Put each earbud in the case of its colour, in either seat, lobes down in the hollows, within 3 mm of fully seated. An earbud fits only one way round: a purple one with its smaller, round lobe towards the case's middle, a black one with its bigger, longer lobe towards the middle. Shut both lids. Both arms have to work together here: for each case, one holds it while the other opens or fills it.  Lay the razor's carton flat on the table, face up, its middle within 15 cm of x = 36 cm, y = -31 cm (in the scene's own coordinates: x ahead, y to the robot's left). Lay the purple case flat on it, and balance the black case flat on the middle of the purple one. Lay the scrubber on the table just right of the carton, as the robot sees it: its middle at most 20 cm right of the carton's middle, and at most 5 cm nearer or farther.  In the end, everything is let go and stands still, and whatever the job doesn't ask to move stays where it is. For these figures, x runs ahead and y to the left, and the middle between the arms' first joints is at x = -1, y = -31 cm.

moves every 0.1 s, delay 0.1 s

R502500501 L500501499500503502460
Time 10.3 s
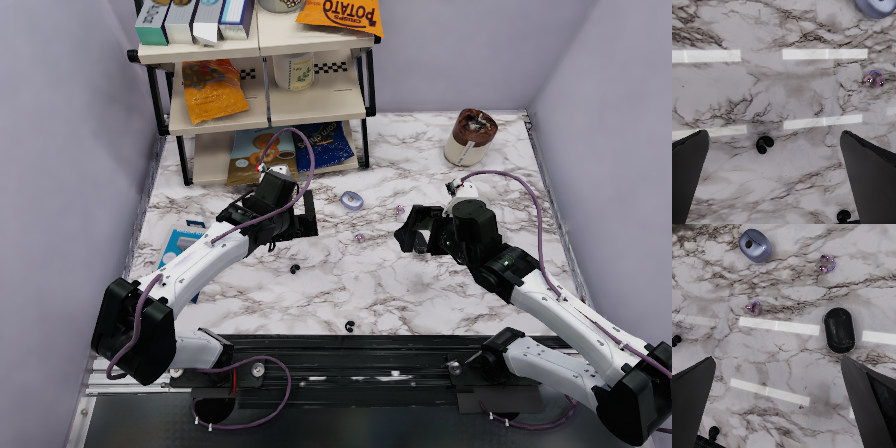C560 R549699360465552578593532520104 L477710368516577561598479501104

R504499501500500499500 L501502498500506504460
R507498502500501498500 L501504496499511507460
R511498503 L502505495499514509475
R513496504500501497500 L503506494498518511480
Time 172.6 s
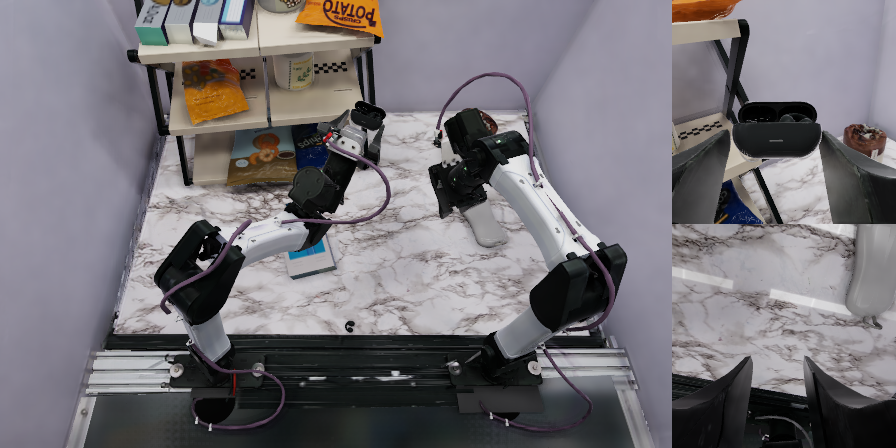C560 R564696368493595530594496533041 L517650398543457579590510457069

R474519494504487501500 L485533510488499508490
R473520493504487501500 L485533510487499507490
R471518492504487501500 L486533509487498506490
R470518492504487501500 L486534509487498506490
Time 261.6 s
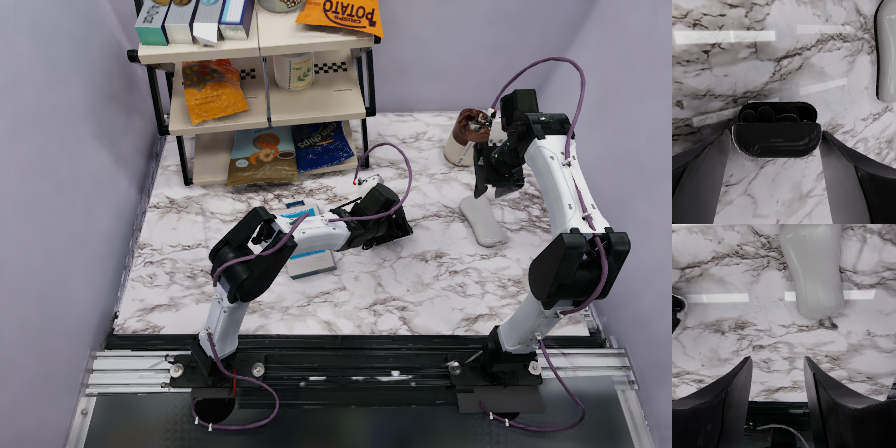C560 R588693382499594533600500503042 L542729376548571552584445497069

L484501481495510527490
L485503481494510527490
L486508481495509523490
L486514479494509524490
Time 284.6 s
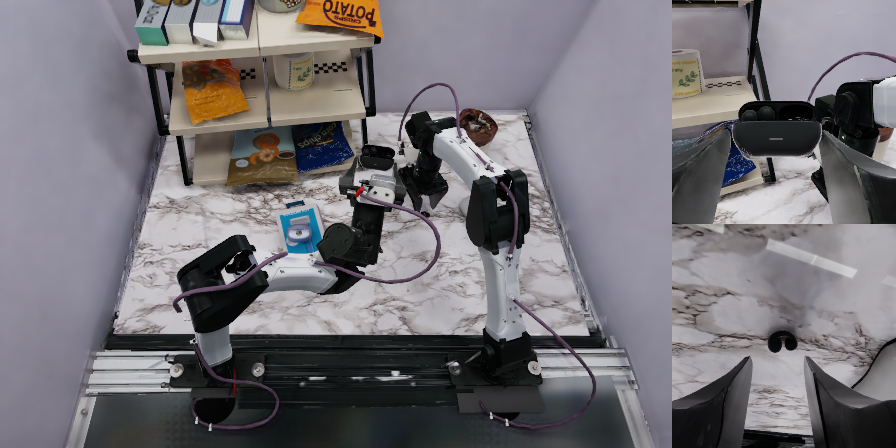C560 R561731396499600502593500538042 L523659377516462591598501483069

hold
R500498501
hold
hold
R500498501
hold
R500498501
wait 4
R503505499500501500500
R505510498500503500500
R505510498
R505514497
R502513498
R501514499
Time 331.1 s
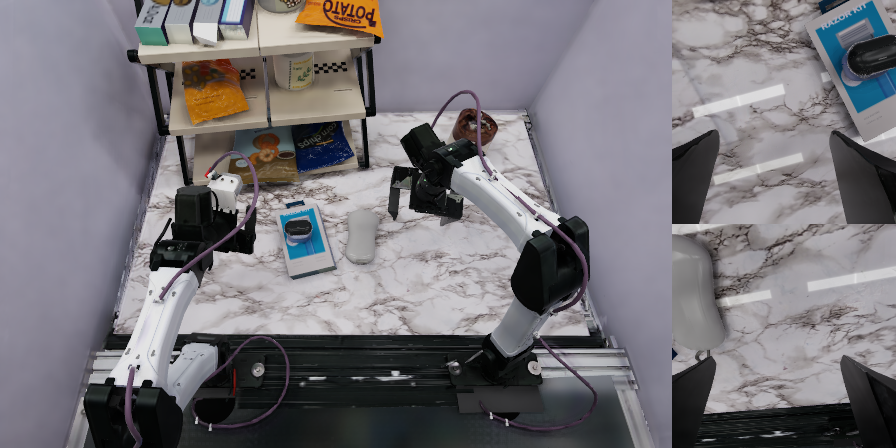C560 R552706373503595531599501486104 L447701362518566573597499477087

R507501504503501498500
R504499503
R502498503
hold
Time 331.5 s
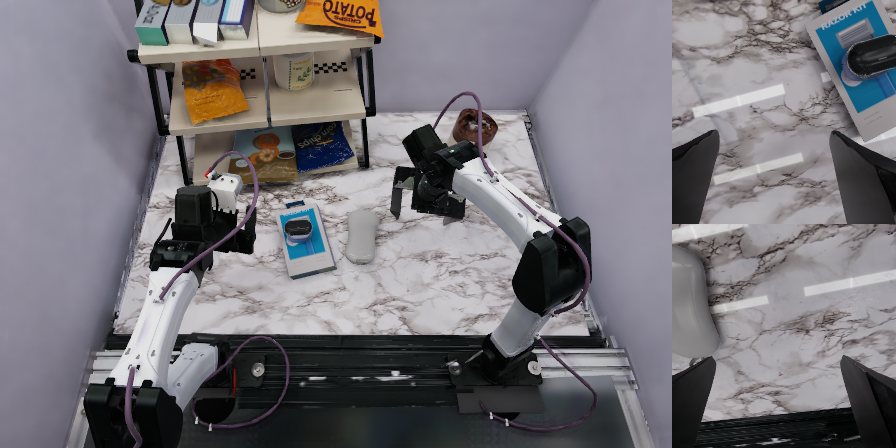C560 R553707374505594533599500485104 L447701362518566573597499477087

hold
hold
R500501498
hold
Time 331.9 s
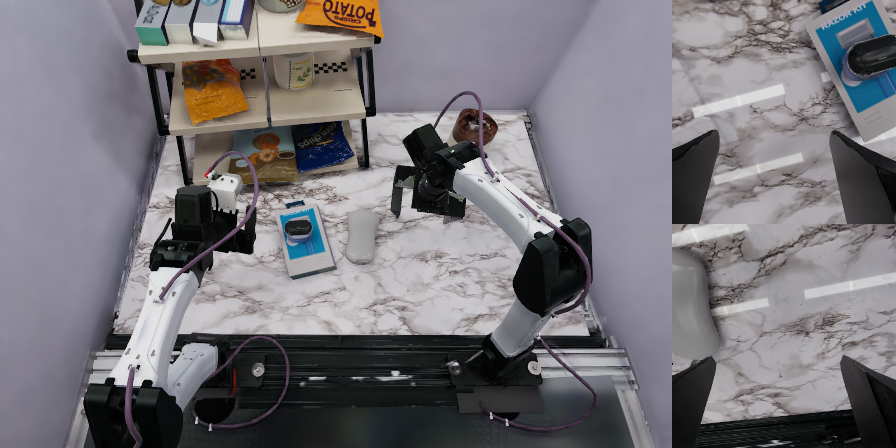C560 R553706374505594534599500485104 L447701362518566573597499477087

hold
hold
hold
hold
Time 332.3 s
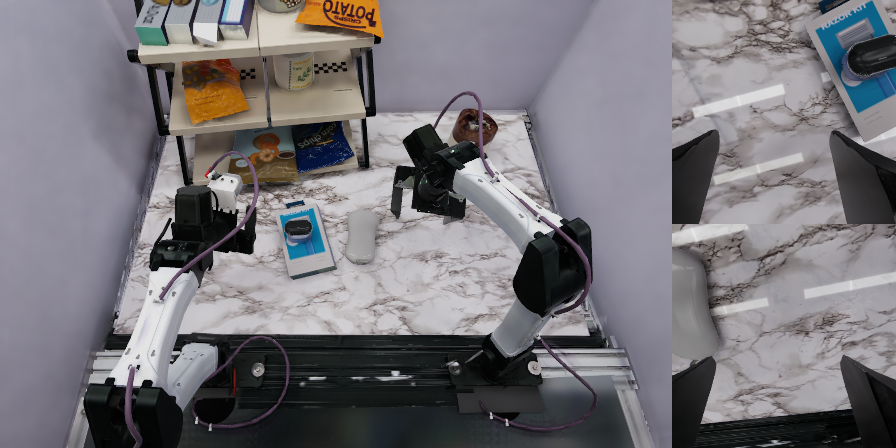C560 R553707374505594534599500485104 L447701362518566573597499477087

hold
hold
hold
hold
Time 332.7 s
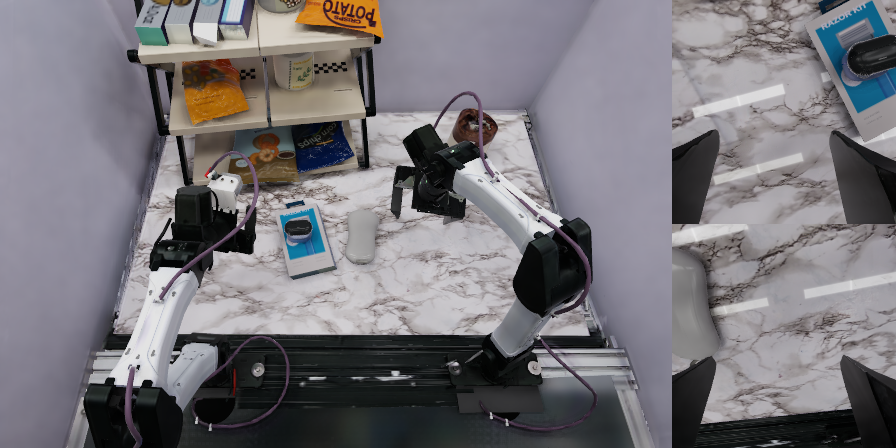C560 R553707374505594534599500485104 L447701362518566573597499477087

hold
hold
hold
hold
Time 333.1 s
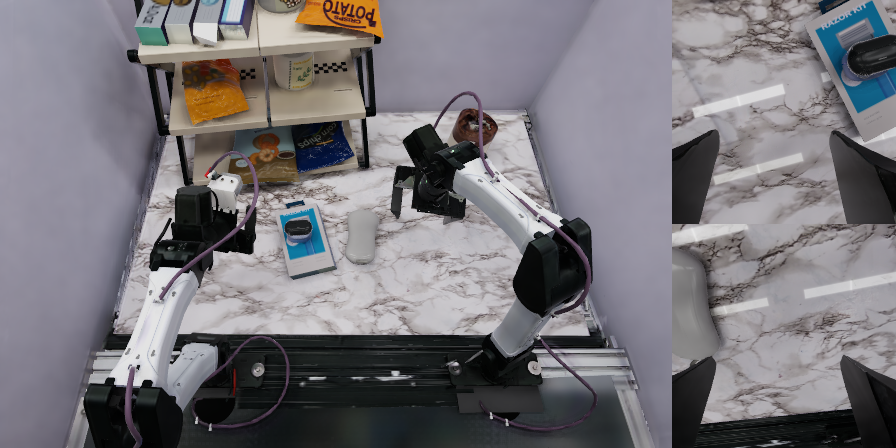C560 R553707374505594534599500485104 L447701362518566573597499477087

done
